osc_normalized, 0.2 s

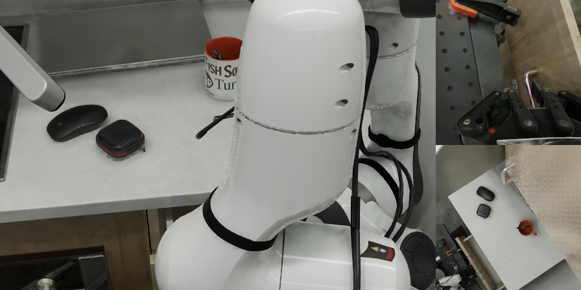R 220 -49 73, 44 40 -80, 90 -20 39, 27. Camera -404 100 990, 74 -7 -67, -9 -100 0

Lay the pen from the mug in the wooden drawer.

[-0.040, 0.060, 0.084, 0.107, 0.067, 0.207, 0.35]
